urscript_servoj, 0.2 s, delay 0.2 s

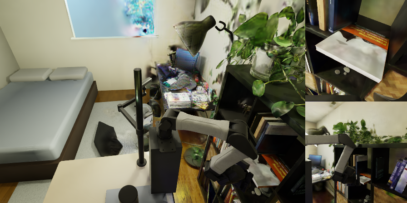R joints -29 176 61 86 -43 -34, 402 -111 9, 89 28 -36, 38 -90 22, 66. Camera -106 -556 838, 7 83 -56, 100 -9 0
servoj([-0.5031, 3.0692, 1.0655, 1.4957, -0.7424, -0.6012])
rq_move(27)

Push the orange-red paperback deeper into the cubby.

servoj([-0.2796, 2.9396, 0.9726, 1.3759, -0.2986, -0.1724])
rq_move(28)
